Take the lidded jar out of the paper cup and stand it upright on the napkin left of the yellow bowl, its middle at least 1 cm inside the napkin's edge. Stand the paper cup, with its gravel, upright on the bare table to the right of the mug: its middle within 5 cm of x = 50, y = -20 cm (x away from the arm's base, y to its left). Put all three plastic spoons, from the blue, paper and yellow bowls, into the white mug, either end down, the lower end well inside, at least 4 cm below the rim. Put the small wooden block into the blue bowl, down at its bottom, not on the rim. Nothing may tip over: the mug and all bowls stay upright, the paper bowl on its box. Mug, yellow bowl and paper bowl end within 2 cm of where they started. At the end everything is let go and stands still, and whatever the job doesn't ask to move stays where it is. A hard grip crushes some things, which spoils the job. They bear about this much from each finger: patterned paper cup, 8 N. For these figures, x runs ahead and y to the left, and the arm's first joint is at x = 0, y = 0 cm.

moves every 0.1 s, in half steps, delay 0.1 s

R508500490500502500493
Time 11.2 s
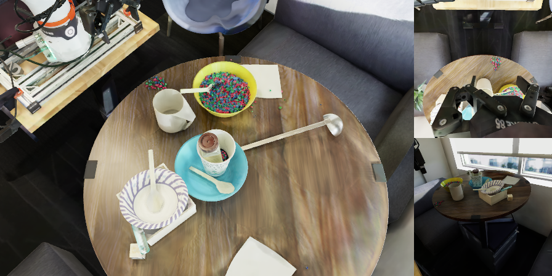C563 R453642388501600502565498576089e363559465

R516500480501504498493
R539500450501510496495
R562496423500516494500
R588496387503524492500
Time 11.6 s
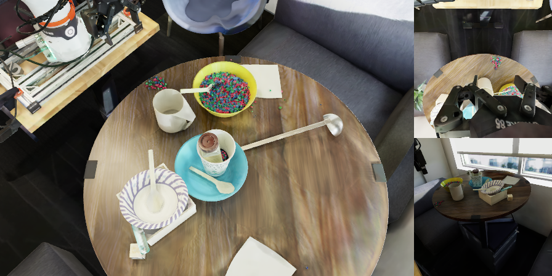C563 R456642385502600501566497575081e366558462

R607498364505530491500
R621502348505532491500
R628506340505532491500
R632508337505532491500
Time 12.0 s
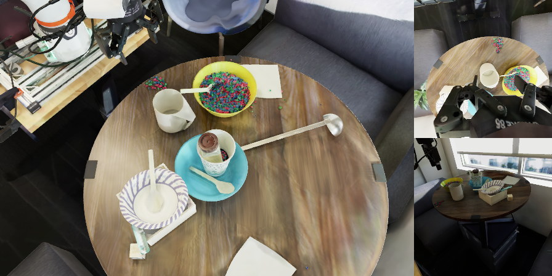C563 R469642367507600502575494566081e380555449

R633508338505532491500
R632508337505530491500
R632510337505528493500
R623512349505522493500
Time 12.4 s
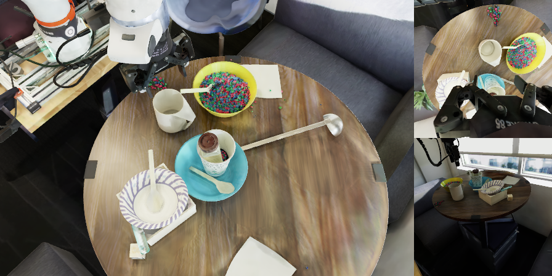C563 R486644346511599502583489555081e397558432

R612516362504518495500
R587514395503512497500
R564508423504508499500
R540498455504506499500
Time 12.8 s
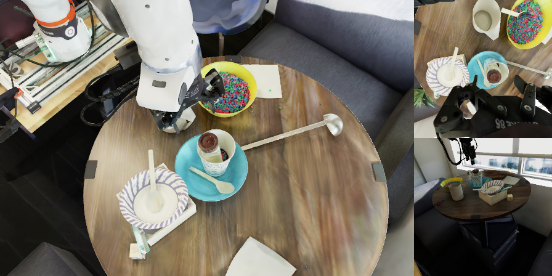C563 R499648329514599501586488550081e410565419

R522490476504504499500
R511486487
R504486495
R501486496
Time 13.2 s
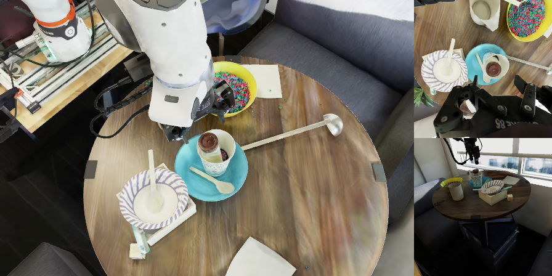C563 R502648326514599501586488550082e414568416

R501490498
R501492498
R501498498
R503500499
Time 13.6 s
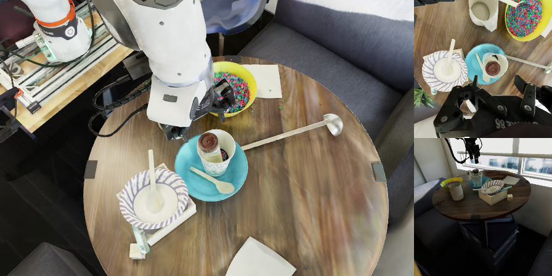C563 R502647326514599502587487548082e414568415

hold
hold
hold
hold
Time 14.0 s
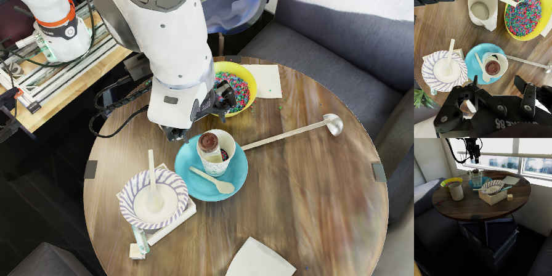C563 R502647326514599503587487548082e414568415

hold
R501514503500500500489
R503530503500500500489
R508566507502500501492
R514598509
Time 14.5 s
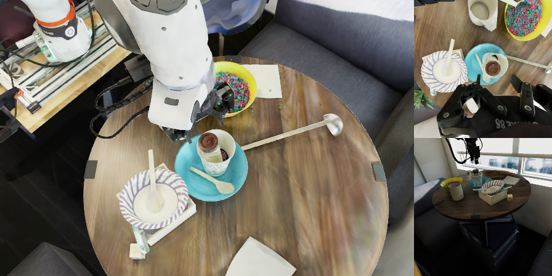C563 R502648326513599503587487548070e415569414

R517598506
R517588506
R513554505495498496500
R509526503495498496500
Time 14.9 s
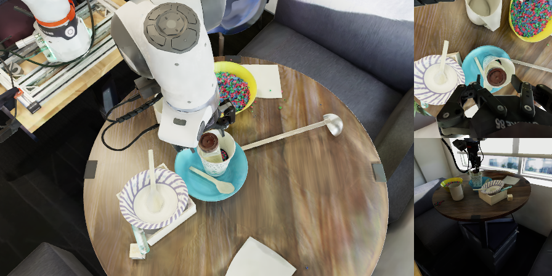C563 R504663327512599505587487547070e417572412

R507508505495498496500
R505502504495498496500
R505502504495498496460
R505502504495498496460
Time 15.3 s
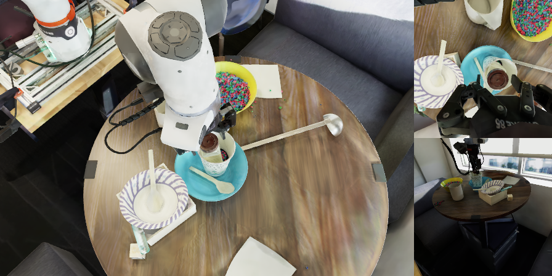C563 R504664327512599505587487547069e418572412

R505502504495498496460
R505502504495498496460
R502504505495498496460
R500504506497498497460
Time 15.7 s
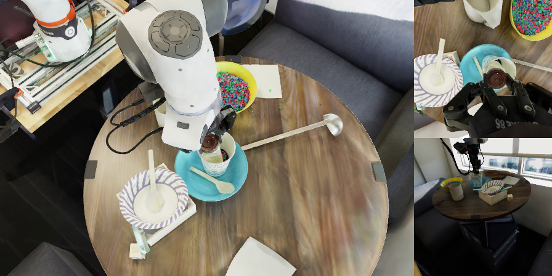C563 R505664326513599504587487547045e418572412

R495490507499498497460
R494476504500498500460
R492434504
R491394501
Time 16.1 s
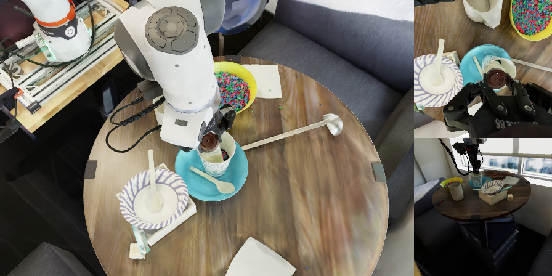C563 R504663327514599503587486547045e417571413

R491358501
R491338501
R507344505
R523360508
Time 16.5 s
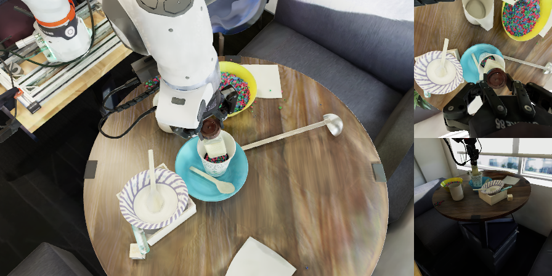C563 R505644328516599503586485549045e415568415

R541390523502504505490
R553416536502508507490
R570448570501514509490
R582472598502520513490
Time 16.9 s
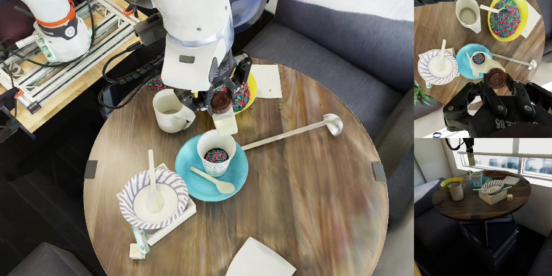C563 R511631333517598503586483548045e415568417

R586496621501526515490
R585508635500530517490
R579520639498532516490
R574530637498534516490
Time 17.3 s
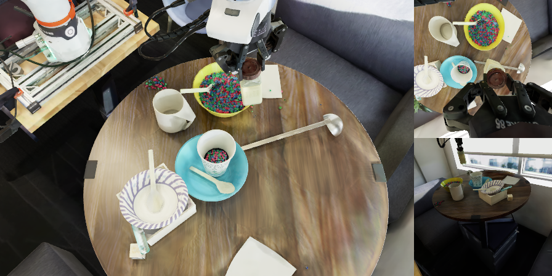C563 R528631357513599503592487537045e420568423

R569540633496536516490
R570546630497536514490
R566560622495538513490
R562572616495538513490
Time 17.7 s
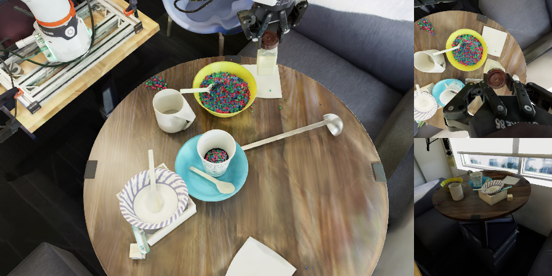C563 R539638381507600503597492522045e424569428

R544588588494538511490
R527600565494536511490
R509610539494532511490
R498614523495528509490
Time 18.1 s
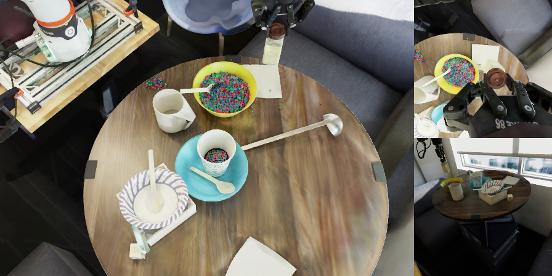C563 R545654397503600502600497506045e429571432

R496592505495520507490
R496566494494514504490
R498530487495508502490
R502506484493506502490
